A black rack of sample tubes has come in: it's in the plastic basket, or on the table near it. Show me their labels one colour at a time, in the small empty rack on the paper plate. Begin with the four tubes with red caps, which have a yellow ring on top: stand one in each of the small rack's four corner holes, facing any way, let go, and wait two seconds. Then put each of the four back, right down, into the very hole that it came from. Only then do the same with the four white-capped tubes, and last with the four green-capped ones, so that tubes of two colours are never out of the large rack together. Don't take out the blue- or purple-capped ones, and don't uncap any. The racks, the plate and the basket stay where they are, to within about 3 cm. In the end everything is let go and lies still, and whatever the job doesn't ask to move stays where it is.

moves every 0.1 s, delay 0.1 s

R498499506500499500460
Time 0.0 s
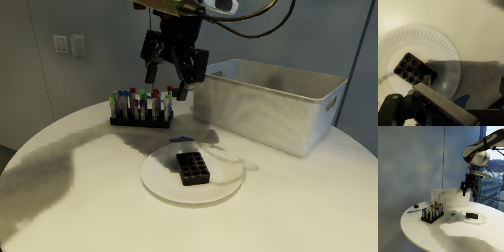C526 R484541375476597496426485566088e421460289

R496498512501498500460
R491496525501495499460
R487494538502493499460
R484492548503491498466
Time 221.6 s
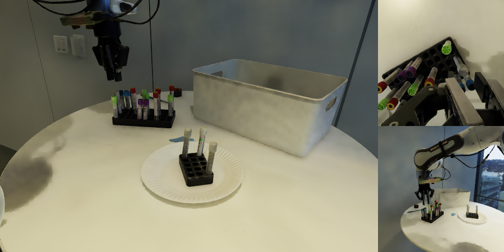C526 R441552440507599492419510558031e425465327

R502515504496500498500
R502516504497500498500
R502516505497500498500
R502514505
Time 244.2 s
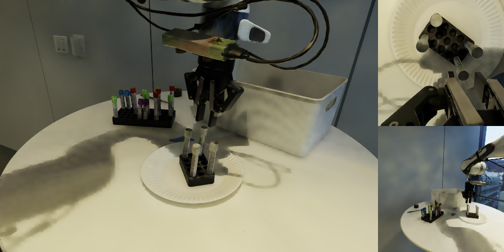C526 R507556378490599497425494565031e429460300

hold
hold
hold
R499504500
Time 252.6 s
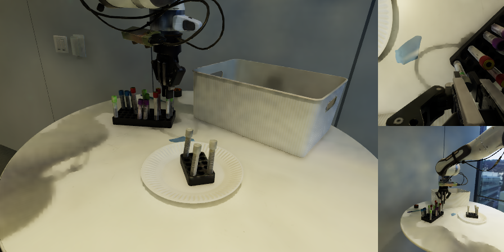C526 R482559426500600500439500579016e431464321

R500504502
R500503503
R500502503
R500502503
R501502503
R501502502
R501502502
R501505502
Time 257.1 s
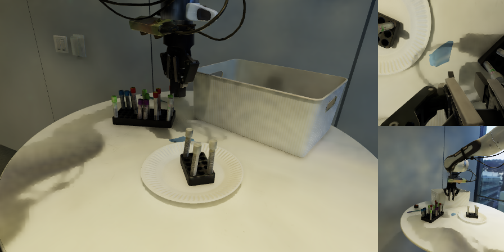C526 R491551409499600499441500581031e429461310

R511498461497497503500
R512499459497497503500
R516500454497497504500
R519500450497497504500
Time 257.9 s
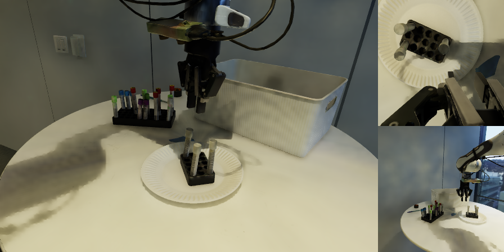C526 R503552383493600495441500581031e428460300

R511498461498497503500
R513498457497497503500
R511498463498497502500
R510498466499498501500
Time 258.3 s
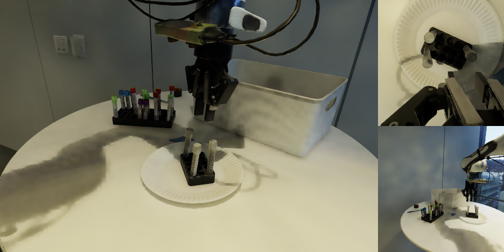C526 R506552375491599494441500581031e427460297

R508499471
R507500473499497501500
R507500476499497501500
R506500479499497501500
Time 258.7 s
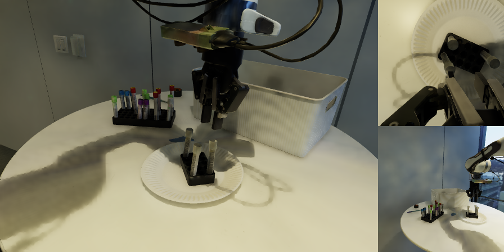C526 R509553367491599493442500581031e426460294

R504499485
R503501489
R502503492
R502505493
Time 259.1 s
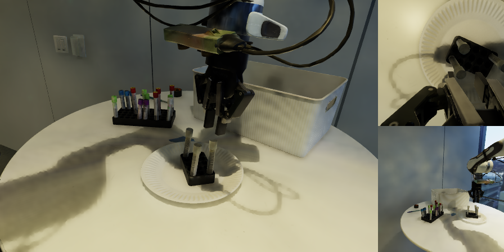C526 R510554363490599493441500581031e426460293

R503506494
R504507494
R505506495
R505504496
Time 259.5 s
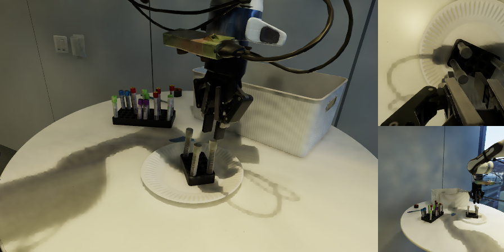C526 R509556362489599492441500581031e426460293

R505501497
R506500498
R506499498
R505499498
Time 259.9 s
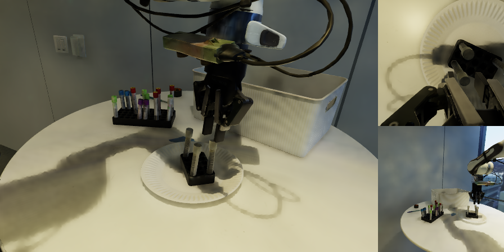C526 R509557362490599492440500580031e426460293

R504499499
R502499500
hold
hold
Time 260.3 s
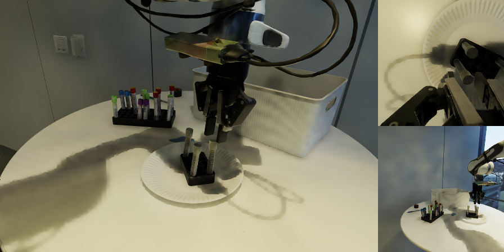C526 R510557361490599493440500580031e426460293

hold
R500499503497500499500
R500499506494500498500
R499500508492500498500
R498500511490501498500
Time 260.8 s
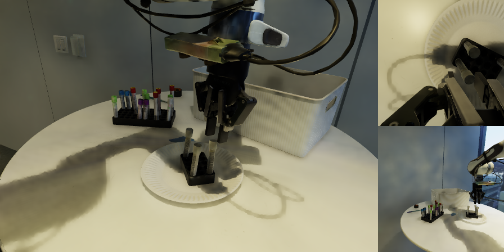C526 R511556361492599490438503579031e426460294

R497501510491502499500
R497500507492502500500
R497500504494502500500
R497499502496502501500
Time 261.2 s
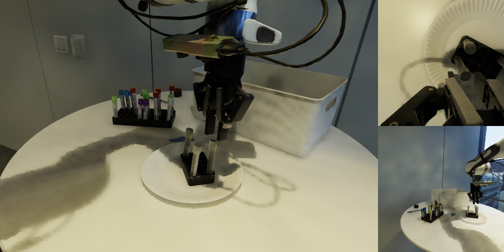C526 R511557363494599485437508578031e427460296

R497498502496503501500
R496498502497503501500
R497499503497502501500
R498500503
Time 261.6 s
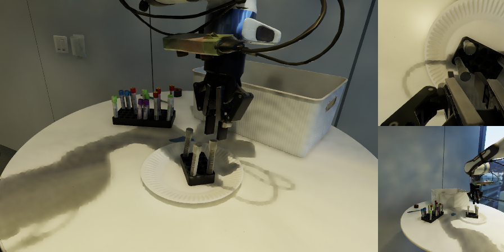C526 R510557363494598484439509578031e427460297

hold
hold
hold
hold
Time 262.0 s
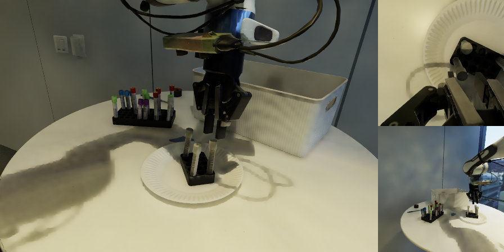C526 R510557364493598482439510579031e428460299

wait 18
R499505498
R499509498
R499515497
R500520498
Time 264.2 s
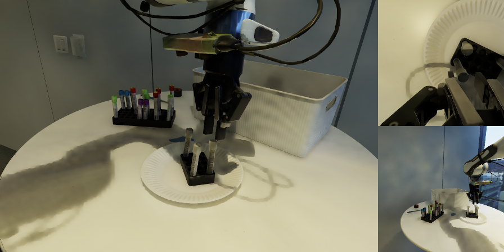C526 R509558363492598481439510579031e428460299

R501521499
R503521501
R504516502
R505511504
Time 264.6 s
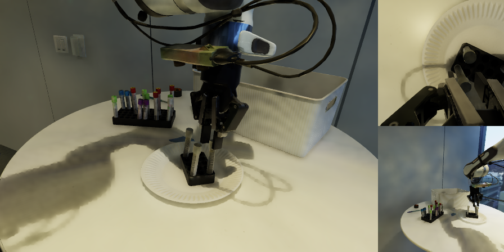C526 R508562362491598481439510579031e428460298

R506507504
R506505505
R506505505
R506505505
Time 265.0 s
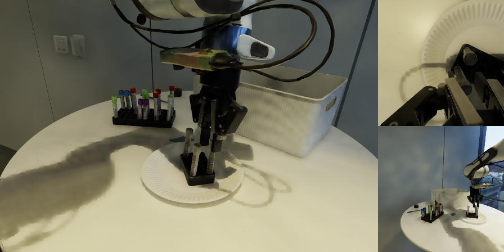C526 R508563362492598481439510579031e428460298

R505505503501500498470
R504504502500500499470
R502503501500500500473
R501501501500500500483
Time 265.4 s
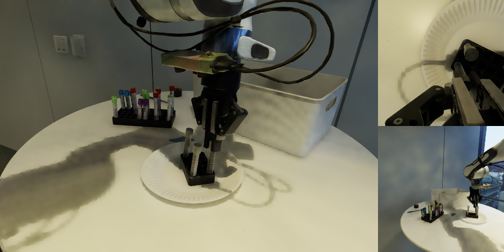C526 R509564363493598482439510579017e428460299

R501501501500500500484
R501501501500500500484
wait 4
R498496500499500501490
R495491499498501501490
R496487500
R496483501
R496476502
R496471503
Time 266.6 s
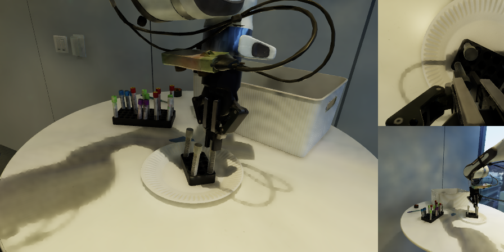C526 R510562363493598482439510579017e429460299

R494463503
R492457503
R485447509500501501490
R478439515
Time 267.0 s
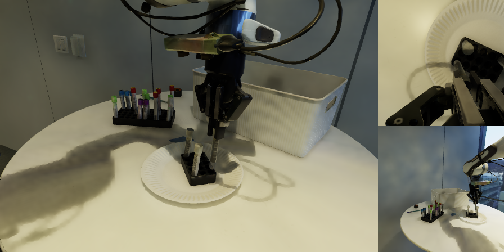C526 R511554364494598481439511579017e428460299

R469443523502501501490
R461450529503502501490
R458460531503503501490
R456472532503503501490
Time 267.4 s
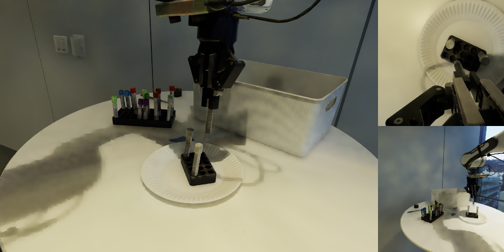C526 R505541372495599484439510579017e426460298

R455479533503504501490
R456484532503504501490
R455488532504504500490
R455491533504504500490
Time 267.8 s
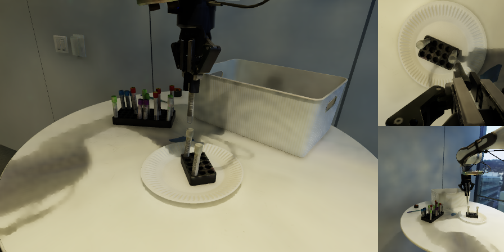C526 R497539381496599486441509580017e425460298

R457493533505504500490
R457496534506504500490
R457500534506504500490
R458503533506504500490
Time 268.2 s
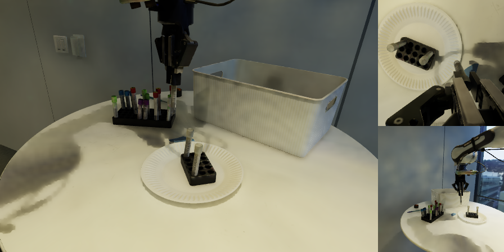C526 R487538392497599489443507582017e424460299

R457505533505503500490
R458507533505503500490
R458507533504504500490
R459508534504504500490
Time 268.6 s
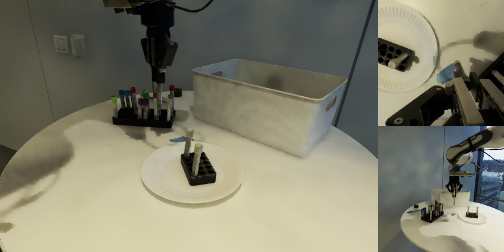C526 R476541404500600495444504583017e423460301

R458508534504504500490
R459508534504504501490
R459509534503504501490
R460510534503504501490
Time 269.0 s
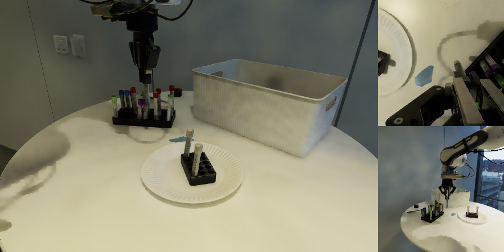C526 R468545413501600498446503584017e423460304

R461509534502503501490
R469504525502503502490
R473504523501503502490
R476503521501503502490
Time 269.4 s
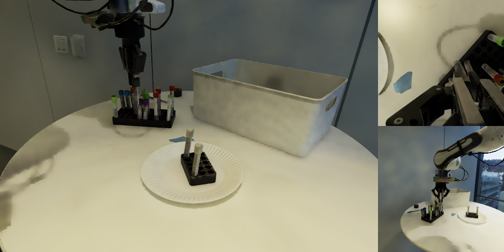C526 R459550422502600499448502585017e424461309

R477504521501502502490
R477504519500502502490
R478502517500502502490
R483499512500502502490
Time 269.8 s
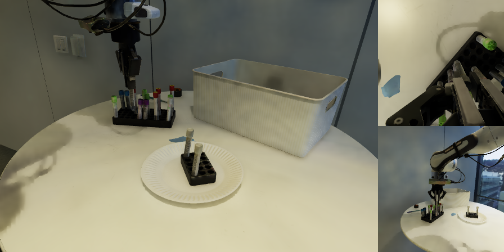C526 R456553426502600500448501585017e424461313

R486498508
R488499505
R489500504
R489502503
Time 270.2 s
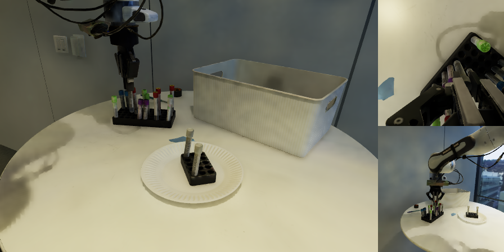C526 R455555429502600499448502586017e425462315

R488503503
R488503502
R488500501
R488498499
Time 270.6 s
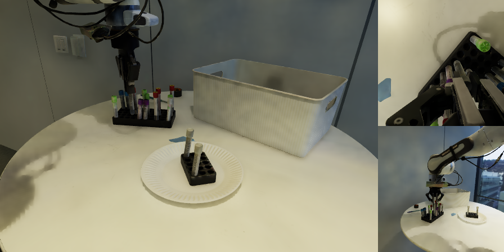C526 R455557430502600499448502586017e425462317

R488496499
R488494498
R488494498
R488494498
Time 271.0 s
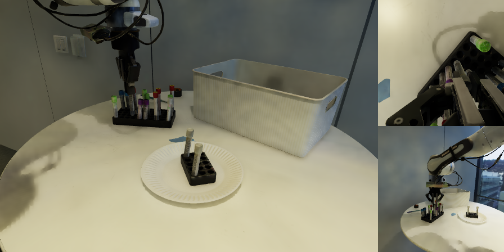C526 R455558430501600499448502586017e425462317

R489494498
R492494497
R496495496
R498497495
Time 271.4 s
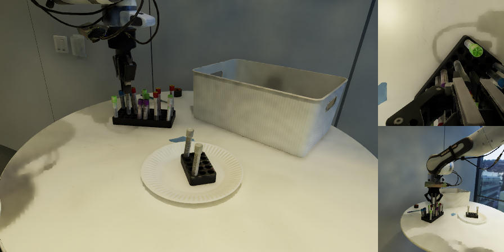C526 R452557431501600500449500586017e425462317

R500499495
R500500495
R500501497
R501501498
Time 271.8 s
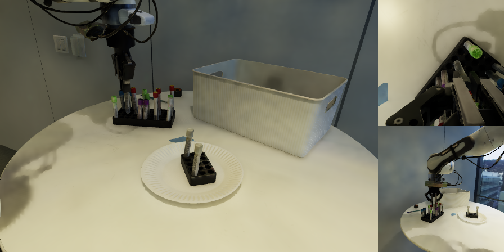C526 R451556430500600500450500586017e424462316

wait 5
R500502501
R499505501
R499507501
R499510501
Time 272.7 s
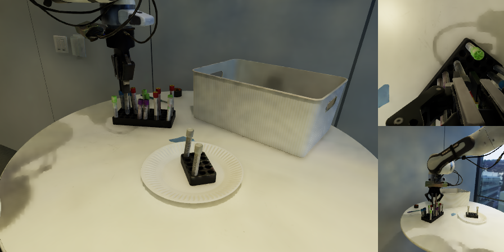C526 R451557429500600499450501586017e424462315

R499511502
R499511503
R500509505
R500507506
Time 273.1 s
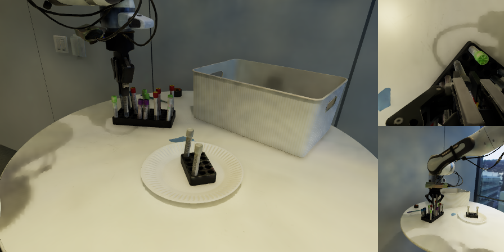C526 R451558427500600498450502586017e424462315

R500506508
R501505508
R501505508
R501505508
R500505507
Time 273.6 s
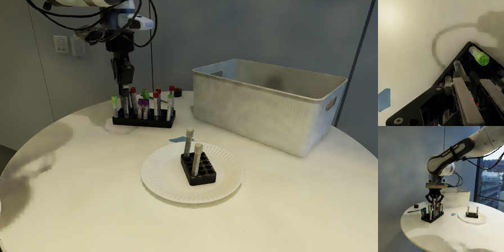C526 R451559428500600499450501586017e424462316

R500504505
R500506503
R499508502
R499507501
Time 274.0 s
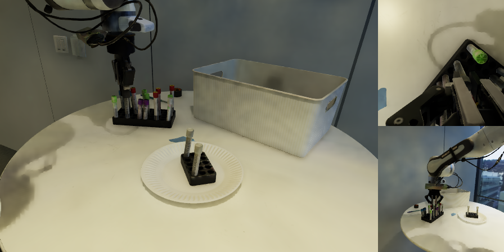C526 R451561429500600500450500586017e425462317

R499507500
R499506500
R499505499
R499505499
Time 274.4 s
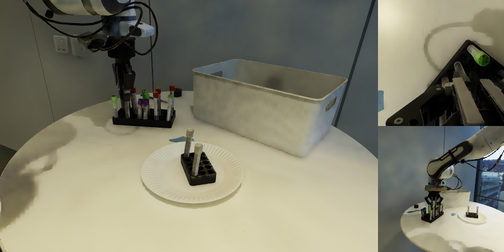C526 R451563430500600500450500586017e425462318

R499504499
R499502500
hold
hold
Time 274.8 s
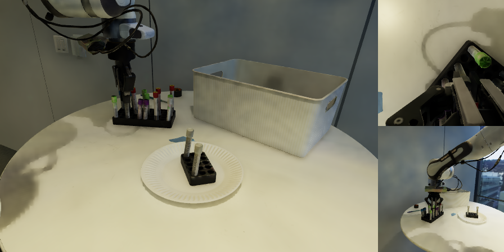C526 R451564430500600500450500586017e425462318

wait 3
R499500499500500500514
R500500499500500500514
R500500499500500500514
R500500500500500500506
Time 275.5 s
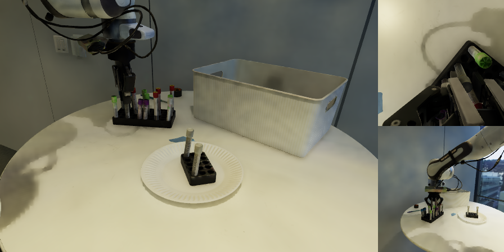C526 R451565429500600500450500586028e425462318

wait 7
R500492499
R499485497498500500500
R499477497
R499472495
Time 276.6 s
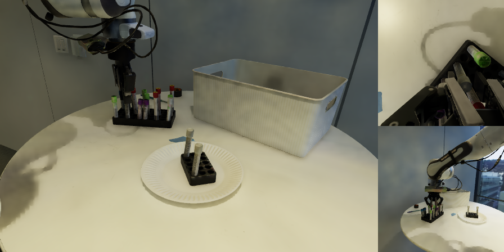C526 R451563430500600500450500586031e425462317

R505466488
R510463482498499501500
R519468471498498501500
R528474463498497501500
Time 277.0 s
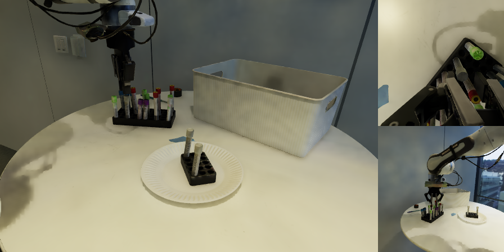C526 R452556429500600500450500587031e424462315

R533480457498495501500
R535488453499494502500
R534493450499494503500
R532496449499493504500
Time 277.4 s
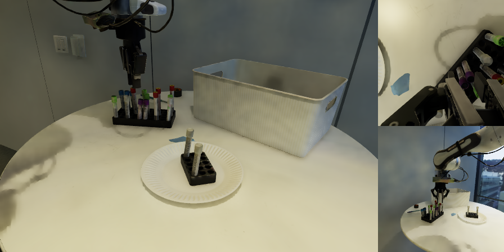C526 R463549419500600500448501585031e424460308

R522497459499494504500
R521498460500494504500
R521500460501494505500
R526502456501493505500
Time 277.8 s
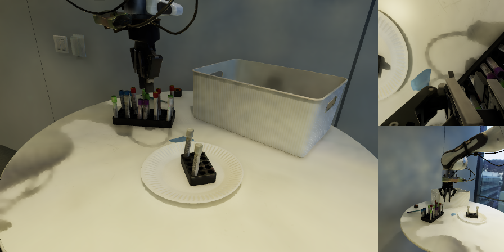C526 R470549411498600500445500584031e423460303

R520501463501494505500
R521501463501494505500
R521501462501494505500
R525501458501493505500
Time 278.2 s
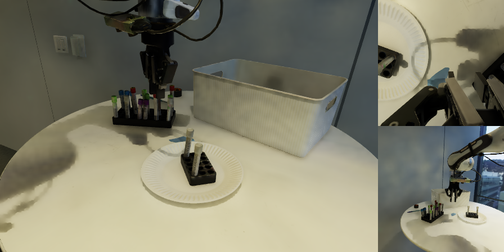C526 R478550402495600500442497581031e423460299

R519500464501494505500
R519500463501494505500
R519500462501494504500
R522500459501494504500
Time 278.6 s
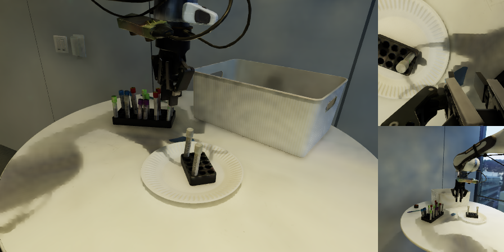C526 R487551392493600501439495579031e424460295

R518500464501495504500
R517501466500495503500
R514501469500495502500
R512502471500495502500
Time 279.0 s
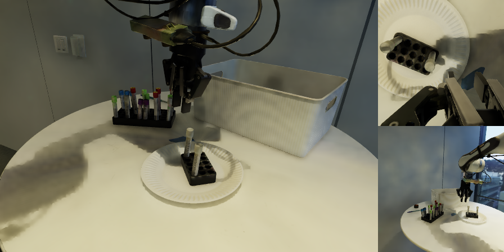C526 R493552385491600502437493578031e424460293

R511502473500495501500
R510501475499496501500
R506500480499496500500
R504502483499496500500
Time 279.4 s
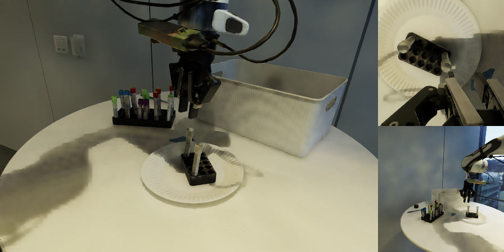C526 R497553380489599502436491577031e424460293

R502505485499496500500
R502507485499497500500
R503509486499497500500
R504509487500497499500
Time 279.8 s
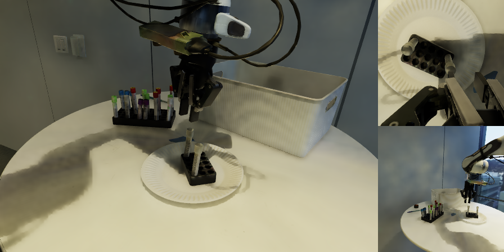C526 R497554379489599502436491576031e424460292

R505508489500497499500
R505506490500497499500
R505503491500497499500
R506502491500497498500
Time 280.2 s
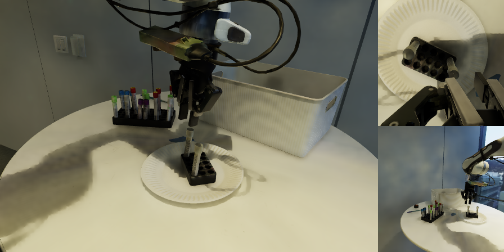C526 R497556378488599502436491576031e424460292

R506501492500497498500
R505501492500497498500
R504501493
R502500495
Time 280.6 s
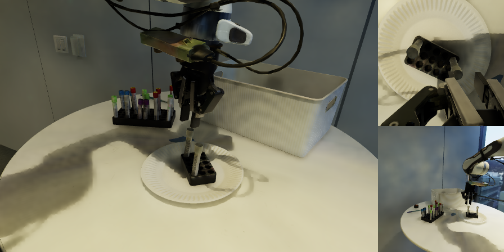C526 R498556377489599501435492575031e424460292

R500499497
R499499498
hold
hold
